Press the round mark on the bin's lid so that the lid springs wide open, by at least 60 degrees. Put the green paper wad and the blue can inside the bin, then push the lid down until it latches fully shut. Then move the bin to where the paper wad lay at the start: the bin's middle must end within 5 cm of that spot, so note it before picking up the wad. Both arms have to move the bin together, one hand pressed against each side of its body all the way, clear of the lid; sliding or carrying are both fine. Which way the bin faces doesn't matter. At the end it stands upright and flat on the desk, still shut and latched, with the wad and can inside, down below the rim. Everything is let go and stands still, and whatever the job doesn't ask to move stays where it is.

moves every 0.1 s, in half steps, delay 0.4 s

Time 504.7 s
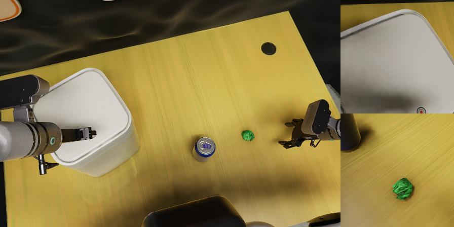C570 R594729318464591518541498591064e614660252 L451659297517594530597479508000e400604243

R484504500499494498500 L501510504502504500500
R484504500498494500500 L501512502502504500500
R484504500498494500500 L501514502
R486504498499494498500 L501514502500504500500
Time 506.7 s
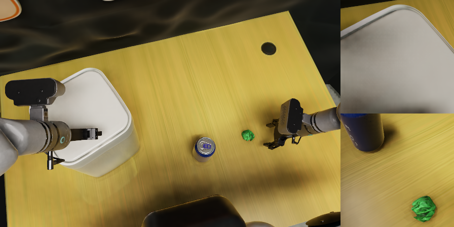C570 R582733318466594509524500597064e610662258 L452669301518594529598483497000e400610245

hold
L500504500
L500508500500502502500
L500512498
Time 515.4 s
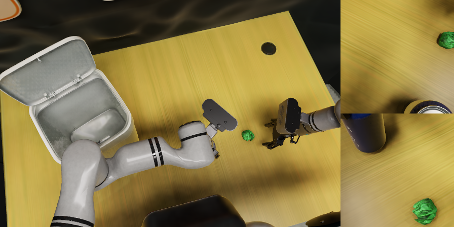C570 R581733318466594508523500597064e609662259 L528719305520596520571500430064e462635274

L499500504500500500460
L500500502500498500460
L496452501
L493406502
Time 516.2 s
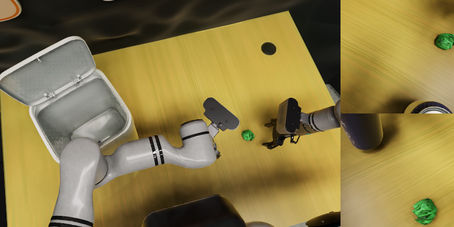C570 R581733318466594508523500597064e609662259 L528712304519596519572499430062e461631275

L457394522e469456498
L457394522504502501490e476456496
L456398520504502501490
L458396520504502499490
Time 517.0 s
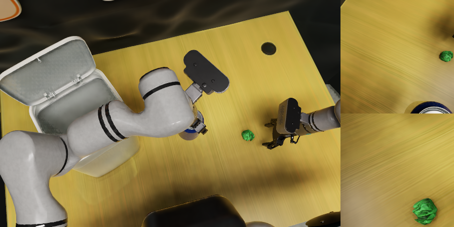C570 R581733318466594508523500597064e609662259 L513669312520595523568503427062e451608275

L479436509
L498480500
hold
hold
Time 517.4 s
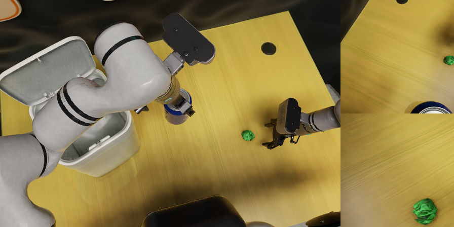C570 R581733318466594508523500597064e609662259 L504647316520595525567505426062e449597272

hold
R491506502 L489498495
R483510504 L477496492
R478510507 L469496492
R478508507 L469496492500500502490
R478510507 L471496493
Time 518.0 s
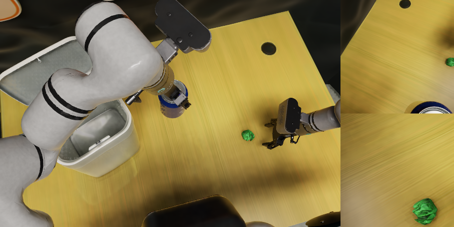C570 R581733318466594508523500597064e609662260 L502642316520594526567506426062e449593270

R480510507 L473496491500502502490
R480510507 L471496491
R480510507 L471496491
R482508506 L470496494498502500490
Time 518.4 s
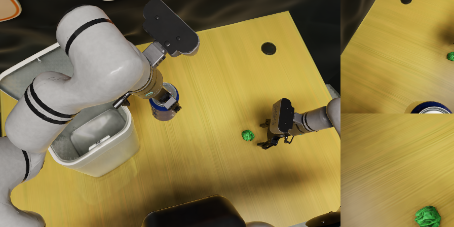C570 R577735318466594507523501597064e607664260 L496641314519595526567506426062e445593269

R488508505 L470498496
R491510504502500499500 L470498496
R491510504 L470498496500500502490e474490487
R491510502 L470496496e475486485
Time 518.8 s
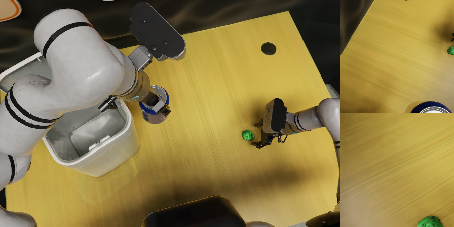C570 R573737319466594507523501597064e605665261 L491640312519595525565507425062e440593268

R493510502 L469494498
R491510502 L469496498500502500490
R491510504 L470498496
R493510502 L471498499
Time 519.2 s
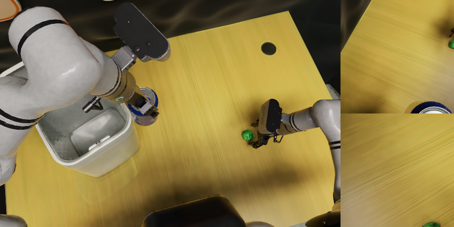C570 R571739320467594508523499597064e604667261 L485640311518595524565507424062e436592267

R497508503 L470500505
R497508503 L470500505
R497506503 L470498505e483490487
R498506501 L469498507e483490485
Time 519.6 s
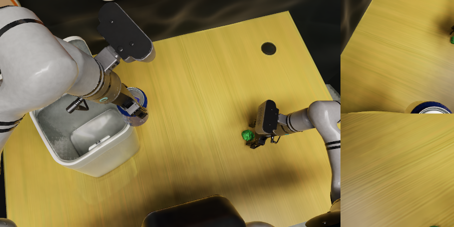C570 R569741320467594508523500597064e603667261 L479639311518595524564507423062e432591265

R498508501 L469498507
R498508501 L467500506500498502490
R498508501 L469500507
R500504502500500500460 L471504507
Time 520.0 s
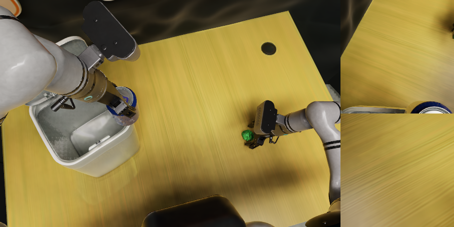C570 R569743320467594508523500597064e602668261 L474639311518595524563507423062e428591263

R500502502500500500460 L469508509
R500500502500498500465 L468508510
R500500502500498500483 L470508511
R500498502500500500487 L470508511
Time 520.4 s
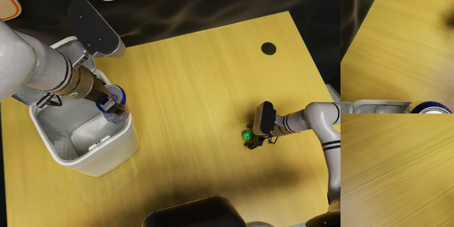C570 R569744320467594508523500597064e602668261 L469639312518596524563507423062e426591262

R500498502500500500487 L470508511
R500498502500500500487 L470508511e486496488
L473508508e488496489
L482514506
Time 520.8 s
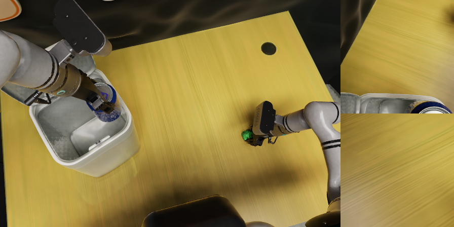C570 R569744320467594508523500597030e602668262 L462640314517596523563507423062e423592261

L490524506
L493528504
L493530504
L491530504499500498490
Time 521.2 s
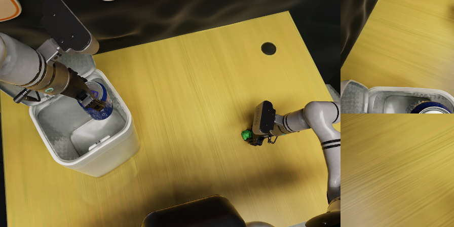C570 R568744320467594508523500597030e602668262 L457642316517596523564507423062e421592259

L491530504
L493530504
L495526505
R497494497 L495526503
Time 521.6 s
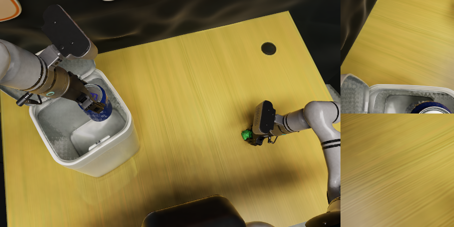C570 R568744321467594508523500597030e602668262 L456648317517596523564507423062e418595259

R493486496 L498530501
R493484496 L498532501
R495484497 L498532501
R495484497 L498532501
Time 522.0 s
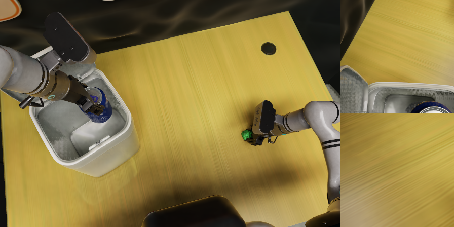C570 R568744320467594508523500597030e602668262 L455653317518596523564506423062e415599259

R493484496 L498532501
R493484496 L497532503
R493484496 L497530503
R489492495 L498530501498500500490
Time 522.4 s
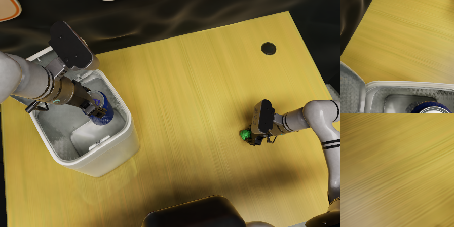C570 R566741320467594508523500597030e602668262 L455659318518596523564507423062e414602258

R483498494 L498532501
R480502489 L498534501
R478502488 L498532501
R478502488 L498532501
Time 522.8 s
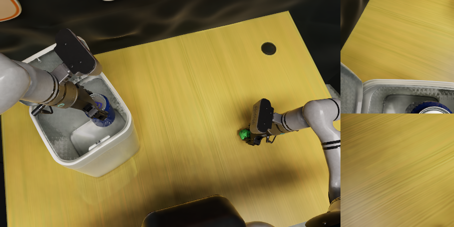C570 R565738319467594508523500597030e602668262 L454664318518596523564507423062e412604258

R478502490 L498532501
R480502491 L498532500
R480502491 L498530501
R478502490 L498532501498500500490e499528504
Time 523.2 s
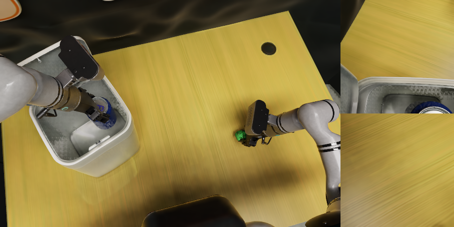C570 R561737318467594508523500597030e601669262 L454670318519596523563506423062e411608258

R478502488 L498532501e501528504
R478502490 L500532500
R478502490 L500530502
R478500490 L498532500498500500490
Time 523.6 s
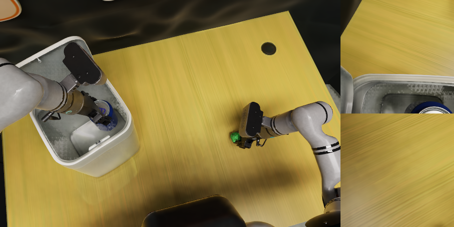C570 R556737316467594508523500597030e599670261 L454677319519596523564506423062e410612258

R478500490 L498532500
R478502490 L498532501
R477502492 L498532501
R477500492 L500532500498500500490
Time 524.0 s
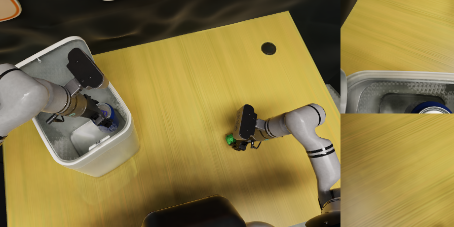C570 R553737315467594508523500597030e598671260 L454682319519596522564505423062e410616259

R475500492 L500532500
R475500492 L498532501
R475500492 L498532501499498498490
R477500492 L498532501
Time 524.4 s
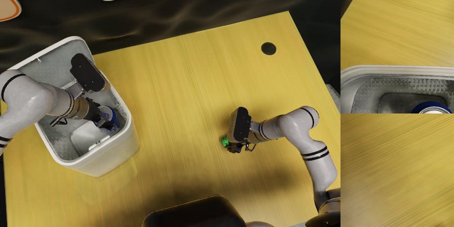C570 R548737313467594508523500597030e596673260 L454689319519596521564504423062e410619259

R477500492 L498532501
R475500494 L498532501
R475498494 L498530501498500500490
R477500492 L498530500
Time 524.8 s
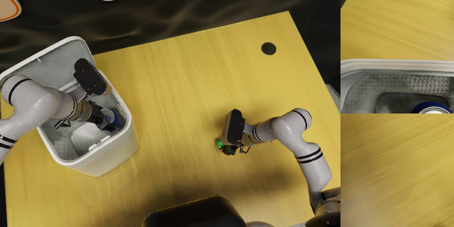C570 R544737311467594508523500597030e594674260 L454694320520596521564503423062e410623259

R477502492 L498532500
R477502492 L498532500498500500490e506528501
R477502492 L498532501e508528502
R477502492 L500532500
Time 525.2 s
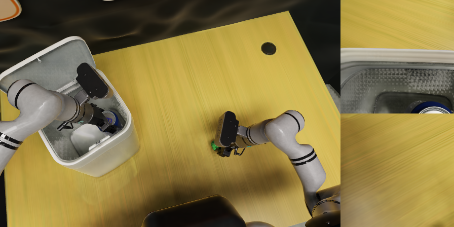C570 R539737309467594508523500597030e591675260 L454700320520596520564502423062e410626259

R477502494 L500532502498500500490
R477502494 L498532501
R479502495 L498530500
R485512496 L498526500
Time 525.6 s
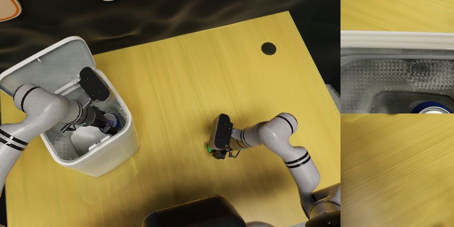C570 R536738308467594508523500597030e589676259 L453706320521596519564502423062e411631259

R488522497e505498495 L498522500
R493528496e509498496 L498518500
R498528500 L499520498
R500518500 L498514500
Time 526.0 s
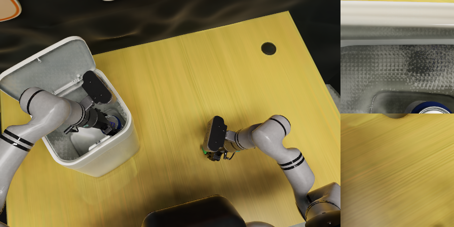C570 R532739307467594508523500597030e587677259 L453712321521596519564501423062e412634259

R498506500502500500535 L498506500498500500514
R498500500502500500535
R498500500500500500526
R498500500500500500507
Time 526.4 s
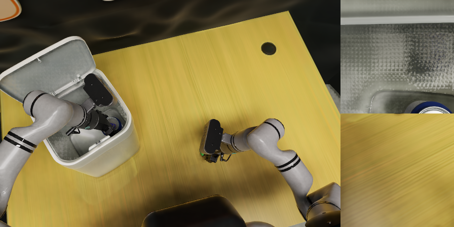C570 R530743306467594508523500597030e588677259 L453715321521596519564501423062e412635258

hold
hold
hold
R505460503 L500460498
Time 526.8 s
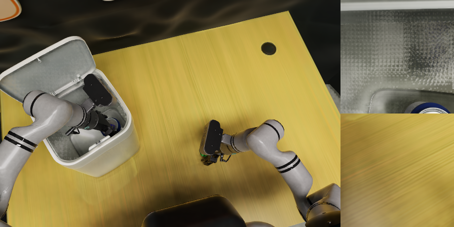C570 R530744306467594508523500597063e588677258 L453716320521596518564500423064e413635259

R511418505 L503418497
R535412517503498505500 L500398500504500501500
R558424523504498509500 L497400497
R575432528504500509500 L497400497e497458503
R576434526502500509500 L499400498503500503500e503458505
R578436526502502509500 L500402494
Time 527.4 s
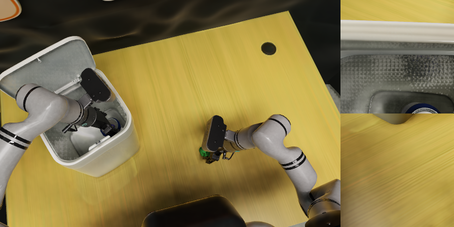C570 R532733307466594508523500597063e590675261 L454705320522596518564500423064e412631259

R575436528502500509500 L501400494
R576436526502500509500 L501400496504498501500
R575432528502500509500 L501400494
R546462514 L499442498
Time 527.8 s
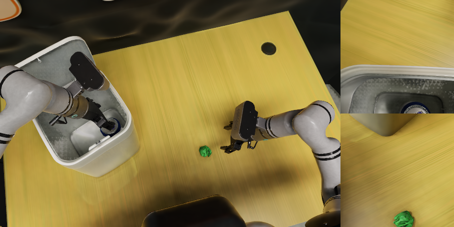C570 R545718312458590510523499597063e600669263 L454685318521596519564501423064e412621260

R515488504 L500480502
L496500499
hold
hold
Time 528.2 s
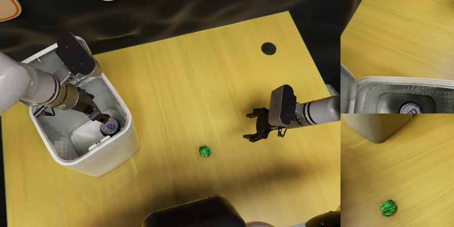C570 R559706318452587511523500597063e609661264 L455666317520596520564503423064e413610261

hold
L520502478
L542502457
L550500451
L528500472
L530500473
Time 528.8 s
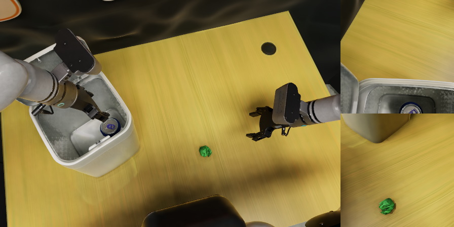C570 R560705318452587511523500597063e610660264 L456665316520596521564503424064e413609261

L545500462
L555500454
L536498472
L540500479503504497500
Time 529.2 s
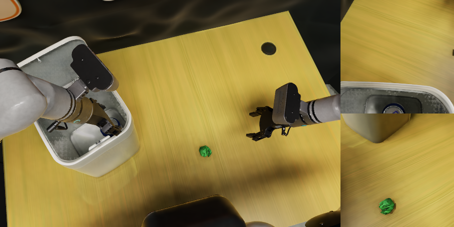C570 R560705318452587511523500597063e610659264 L464665308520596520564503424064e413609260

L556500473505502495500
L568500468506504493500
L542500482503504495500e517512515
L536520495503502495500e514528516
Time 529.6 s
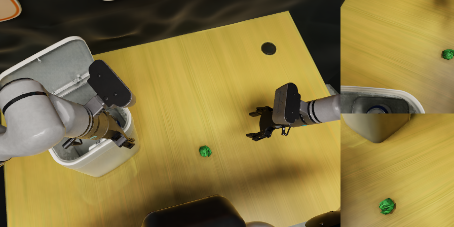C570 R560705318452587511523500597063e610659264 L472665301520596521565503424064e414609261

L546542499504500493500
L555550496504504493500
L546556497503502495500
L540562498501500494500
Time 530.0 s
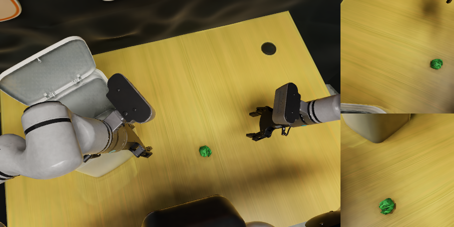C570 R560705318452587511523500597063e610659264 L482666297524594524564503423064e417610264

L535564499
L523540500
L523540500501502496500
L529554501
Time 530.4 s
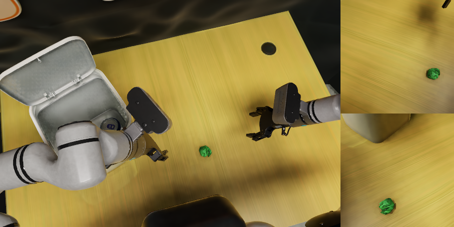C570 R560705318452587511523500597063e610659264 L492676297528592526563503423064e420618267

L532566496
L523540498e514542502
L521540499501500496500e511546497
L526554503
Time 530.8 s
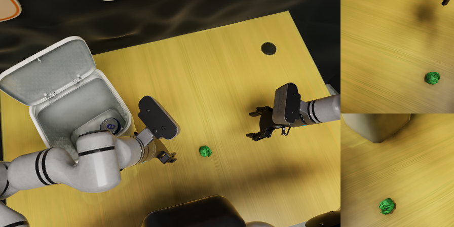C570 R560705318452587511523500597063e610659264 L497687297529592527563502423064e423625268

L532566496501500496500
L523540498
L521540497
L528554503501500496500
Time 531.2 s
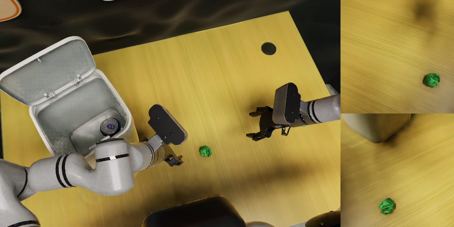C570 R560705318452587511523500597063e610659264 L502697297530591527563502422064e426634268

L533566498e521558483
L521540499e516540487
L524540496501500496500
L529554501
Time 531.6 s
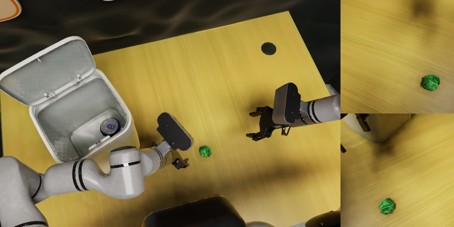C570 R560705318452587511523500597063e610659264 L506708297532590528563502422064e429641267

L530562495
L523538498
L519530499501500496500
L518532501
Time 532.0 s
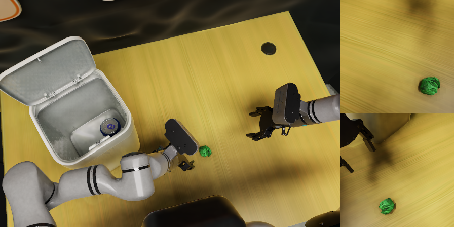C570 R560705318452587511523500597063e610659264 L511718298533590529563502422064e432649265

L515532498
L515524500
L513520499
L511516499
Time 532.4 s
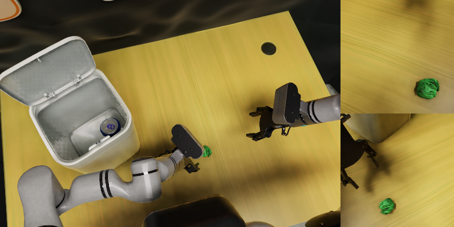C570 R560705318452587511523500597063e610659264 L516727297534589529563501422064e436655263

L509512498500500498500
L506510500
L504510499e499494504
L504510499e500492506
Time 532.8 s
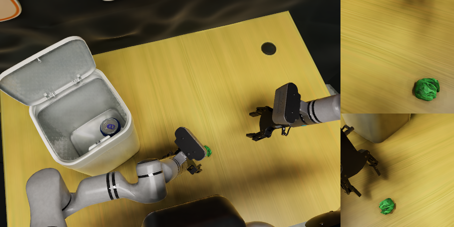C570 R560705318452587511523500597063e610659264 L518732297535589529563501422064e438657262

L503508503
L503506503
L504504501
L504500501
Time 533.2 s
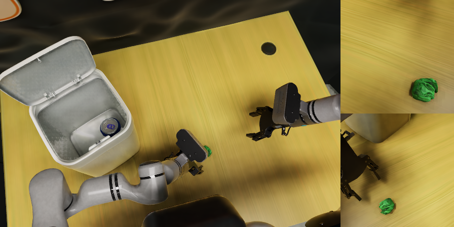C570 R560705318452587511523500597063e610659264 L519734297535589529563501422064e439658261

hold
hold
L527506517500502498500
L549514533501502496500
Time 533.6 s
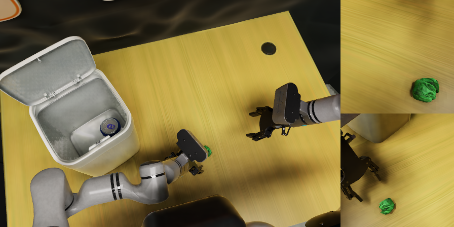C570 R560705318452587511523500597063e610659264 L519735297535589529563501422064e439658262

L556510533
L546516522
L539526518
L526528511e529492509
L517524504e518488509
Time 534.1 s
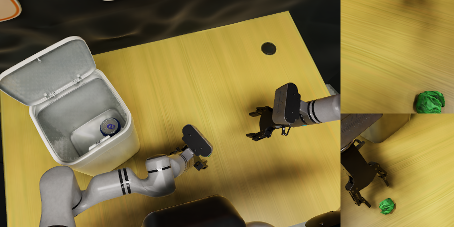C570 R560705318452587511523500597063e610659264 L525737302536588530563501422064e445658263

L508512502500500498460
L504502499499500498460
L500500498498500500465
L498500500500500500484
